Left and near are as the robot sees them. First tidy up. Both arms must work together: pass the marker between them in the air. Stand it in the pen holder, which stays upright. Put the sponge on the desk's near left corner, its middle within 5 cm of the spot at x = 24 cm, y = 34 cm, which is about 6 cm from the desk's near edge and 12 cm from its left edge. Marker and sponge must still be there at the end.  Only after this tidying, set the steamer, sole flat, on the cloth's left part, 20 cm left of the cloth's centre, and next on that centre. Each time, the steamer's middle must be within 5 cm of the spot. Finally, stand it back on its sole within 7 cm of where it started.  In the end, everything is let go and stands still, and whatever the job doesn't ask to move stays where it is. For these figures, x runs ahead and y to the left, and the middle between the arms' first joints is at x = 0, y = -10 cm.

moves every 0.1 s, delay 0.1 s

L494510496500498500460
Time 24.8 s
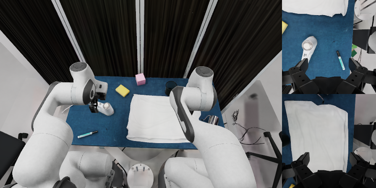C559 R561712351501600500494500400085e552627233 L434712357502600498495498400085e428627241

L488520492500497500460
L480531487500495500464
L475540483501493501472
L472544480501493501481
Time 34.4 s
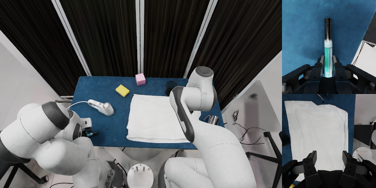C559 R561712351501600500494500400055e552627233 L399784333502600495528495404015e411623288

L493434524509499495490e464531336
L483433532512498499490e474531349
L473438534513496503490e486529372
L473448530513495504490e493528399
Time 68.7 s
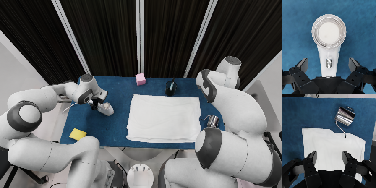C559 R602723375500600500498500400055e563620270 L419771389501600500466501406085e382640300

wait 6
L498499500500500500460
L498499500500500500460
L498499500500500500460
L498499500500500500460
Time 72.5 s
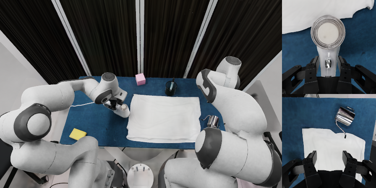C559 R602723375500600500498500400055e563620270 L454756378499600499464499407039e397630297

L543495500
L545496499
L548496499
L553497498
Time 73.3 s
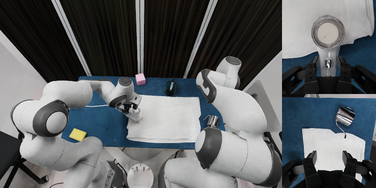C559 R602723375500600500498500400055e563620270 L476758372499600499464499407039e411627303

L543494503
L542493503e526498508
L541493503e525499508
L532493505
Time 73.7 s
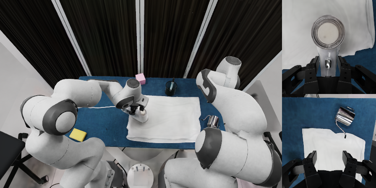C559 R602723375500600500498500400055e563620270 L486759370499600499464499407039e418626305

L525493506
L517492506
L513493506
L512501506
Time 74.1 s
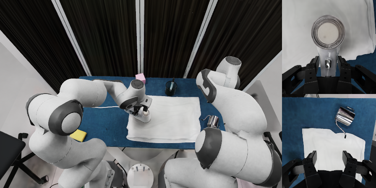C559 R602723375500600500498500400055e563620270 L490759369498600500464499407039e422626306

L513510505
L512517504
L511520502
L510518501
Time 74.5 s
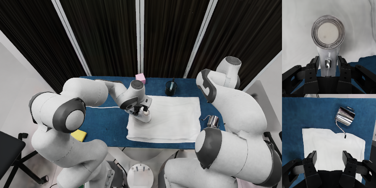C559 R602723375500600500498500400055e563620270 L491762370499600500466500406039e424627309

L510514501
L511512501
L511511502
L511511502
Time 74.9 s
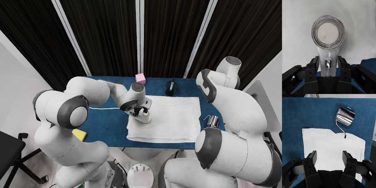C559 R602723375500600500498500400055e563620270 L490767370498600501466500406039e425628312

L511511502
L511511501
L511511501
L512508500
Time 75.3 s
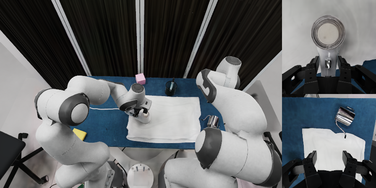C559 R602723375500600500498500400055e563620270 L490769371498600501466500406039e425629314

L512507500
L512506500499500497490
L512506500499500497490
L512506500499500497490
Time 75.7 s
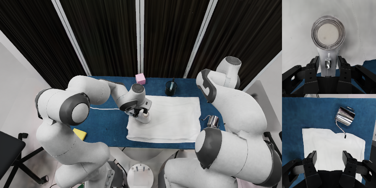C559 R602723375500600500498500400055e563620270 L490770371498600501466500406039e425630315

L512506500499500497490
L512506500499500497490
L512506500499500497490
L512506500499500497490
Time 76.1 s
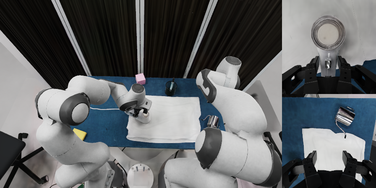C559 R602723375500600500498500400055e563620270 L490770371498600501466500406039e425630315

L512506500499500497490
L512506500499500497490
L512506500499500497490
L512506500499500497490
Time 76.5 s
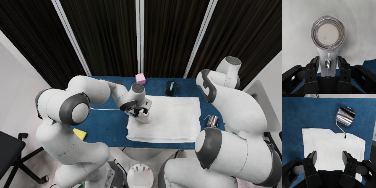C559 R602723375500600500498500400055e563620270 L490770371498600501466500406039e425630315

L512506500499500497490
L512506500499500497490
L512506500499500497490
L512506500499500497490
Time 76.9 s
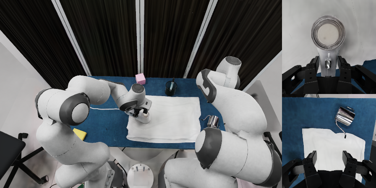C559 R602723375500600500498500400055e563620270 L490770371498600501466500406039e425630315

L512506500499500497490
L512506500499500497490
L512506500499500497490
L512506500499500497490
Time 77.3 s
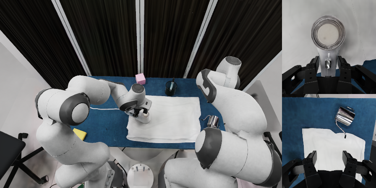C559 R602723375500600500498500400055e563620270 L490770371498600501466500406039e425630315

L512506500499500497490
L512506500499500497490
L512506500499500497490
L512506500499500497490
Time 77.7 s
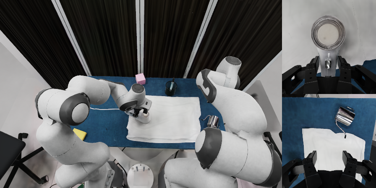C559 R602723375500600500498500400055e563620270 L490770371498600501466500406039e425630315

L512506500499500497490
L512506500499500497490
L512506500499500497490
L512506500499500497490
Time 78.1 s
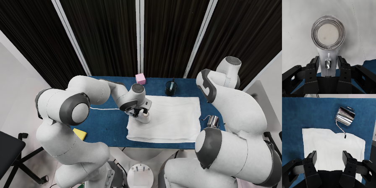C559 R602723375500600500498500400055e563620270 L490770371498600501466500406039e425630315

L512506500499500497490
L512506500499500497490
L512506500499500497490
L512506500499500497490
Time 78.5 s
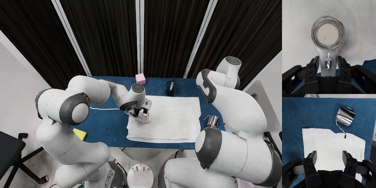C559 R602723375500600500498500400055e563620270 L490770371498600501465500406039e425629314

L512506500499500497490
L512506500499500497490
L512506500499500497490
L512506500499500497490
L512506500499500497490
L512506500499500497490
L512506500499500497490
L512506500499500497490
L512506500499500497490
L513494500499500497490
L514481500499500497490
L529465500499500497490
L541452500
L547461500
L551473501500503502490
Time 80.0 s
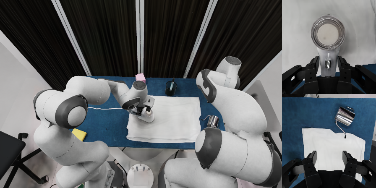C559 R602723375500600500498500400055e563620270 L498762371502600501467501405039e425628312

L552486499
L541493498
L541497499497499501490e503517531
L543500501497499500490e500523539
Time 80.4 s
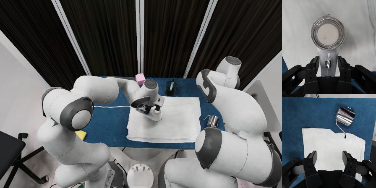C559 R602723375500600500498500400055e563620270 L511757370500600503465503406039e430629313

L549502503496499500490
L542503502496500499490
L545503502496500500490
L546503502497499500490e502536548
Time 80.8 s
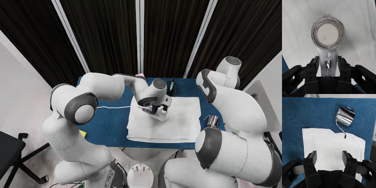C559 R602723375500600500498500400055e563620270 L522756370501600502465502406039e433633320

L551503503e505541550
L544503503
L545503502496499499490
L543503503497499500490e506544543
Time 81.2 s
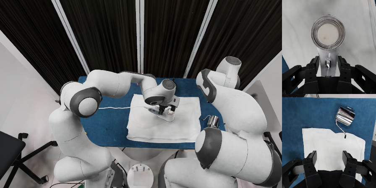C559 R602723375500600500498500400055e563620270 L534756369501600502465502406039e435639329

L532503504e504537535
L523502503
L514502502497499500490
L508500502
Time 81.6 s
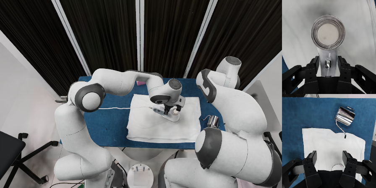C559 R602723375500600500498500400055e563620270 L541757369501600502465502406039e437646335

L506507501
L506515500
L506522499e495531524
L506526498e493535526
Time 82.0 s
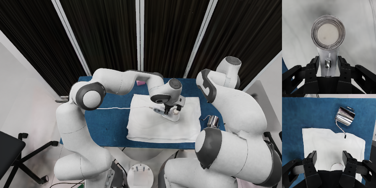C559 R602723375500600500498500400055e563620270 L542759370500600502465502406039e437649338

L506524497
L507518497
L506514498e491532520
L505510500e490531519
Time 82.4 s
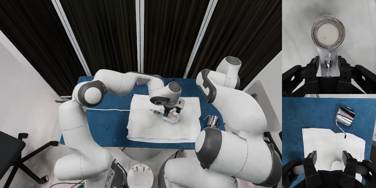C559 R602723375500600500498500400055e563620270 L542767370500600501465501406039e436656344

L505509499
L505509498
L504509498e489529515
L503509498e489530515
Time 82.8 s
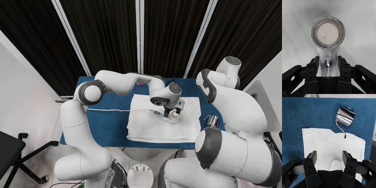C559 R602723375500600500498500400055e563620270 L542769370499600501465501406039e434662347

L503509498
L503509499
L503509499
L503509498
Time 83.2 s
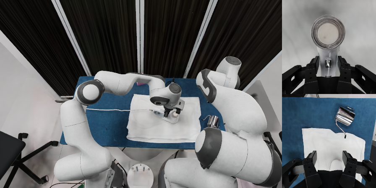C559 R602723375500600500498500400055e563620270 L542769370499600501465501406039e432665349

L503509498
L503509498
L503509498
L503509498
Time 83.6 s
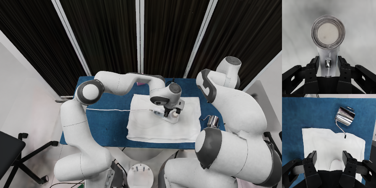C559 R602723375500600500498500400055e563620270 L542769370499600501465501406039e432666349

L503509498
L503509498
L503509498
L503509498
L503509498
L502497498
L502485498
L488468500
L474452501e462490492
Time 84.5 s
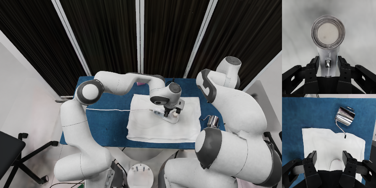C559 R602723375500600500498500400055e563620270 L542768370500600501465501406039e431666349

L460457500e452488489
L450469498
L446485495497502500490
L457495491497503501490
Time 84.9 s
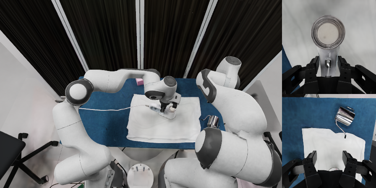C559 R602723375500600500498500400055e563620270 L533757375501600502468502405039e420664348

L459497489498504501490
L460496489498504501490
L456494490499504500490
L465494491500504500490
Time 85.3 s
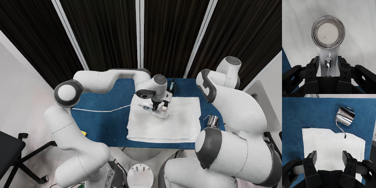C559 R602723375500600500498500400055e563620270 L521757376500600500469500405039e409663345

L461494493500504500490
L459495494500504500490
L455495495500504500490
L464496494501504500490
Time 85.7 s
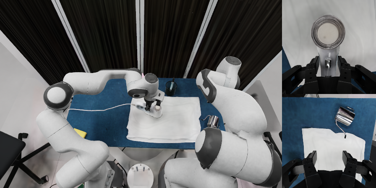C559 R602723375500600500498500400055e563620270 L509757377500600499469499405039e399662340

L463496494501504500490
L462496494501504500490
L458496495501504500490
L466496495501504500490
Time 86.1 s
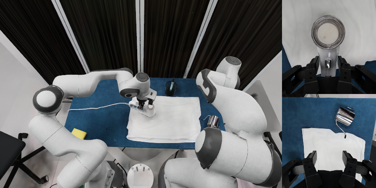C559 R602723375500600500498500400055e563620270 L497756378500600499469499405039e390662335

L464496495501504500490
L462496494501504500490
L458496495501505500490e475491467
L467497494500504500490e481492472
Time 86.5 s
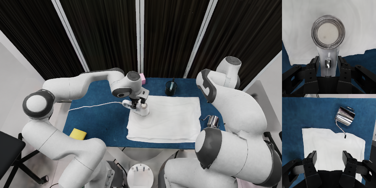C559 R602723375500600500498500400055e563620270 L485756380500600500469500405039e382661328

L465497494500504500490
L464497494500504500490
L460497494500504500490
L469497494500504500490
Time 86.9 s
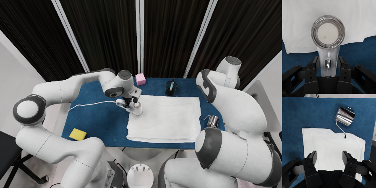C559 R602723375500600500498500400055e563620270 L473756382500600500469500405039e376661321

L466497494500504500490
L465497494500504500490
L460497495500504500490
L469497494500504500490
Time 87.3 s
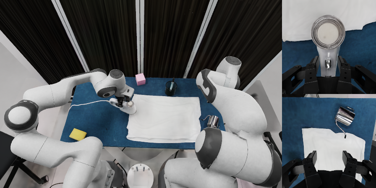C559 R602723375500600500498500400055e563620270 L462755384500600500469500405039e370660313

L467497493500504500490
L466497493500505500490
L462497494500505499490
L471497493499504499490e490501474
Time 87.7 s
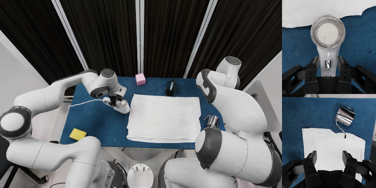C559 R602723375500600500498500400055e563620270 L450755385499600501469500405039e366660306

L469497494499504499490e490501473
L467497494499504499490
L463497495499504499490
L472497494499504499490
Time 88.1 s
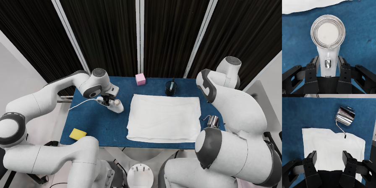C559 R602723375500600500498500400055e563620270 L438755387500600501469501405039e363661298

L470501495499504499490
L468504497499504499490
L465508498499504500490
L471519498499504499490
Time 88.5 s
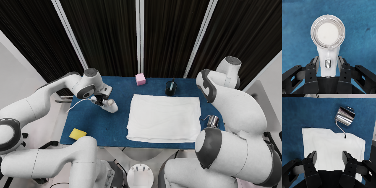C559 R602723375500600500498500400055e563620270 L427755387500600501469501405039e361661292

L480525498499504499490
L491528497499504498490e495510502
L499526499500504497490
L504517500500504498490
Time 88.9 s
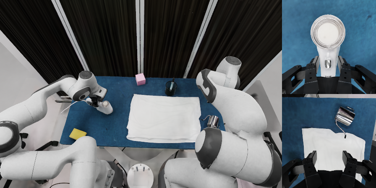C559 R602723375500600500498500400055e563620270 L418762387498600500469499405039e359664290

L507513501500504498490
L508511502500504499490
L508511502501504499490
L507510502501503498490
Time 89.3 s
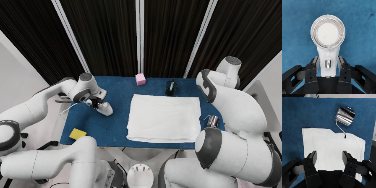C559 R602723375500600500498500400055e563620270 L418767387499600499468499405039e359665291

L507510501501503498490
L506510501
L507511501
L507510501
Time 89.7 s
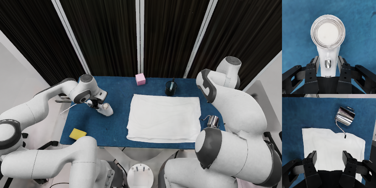C559 R602723375500600500498500400055e563620270 L418769387499600500467500406039e358666292

L508507501
L508505501
L508505501
L508505501
L508505501
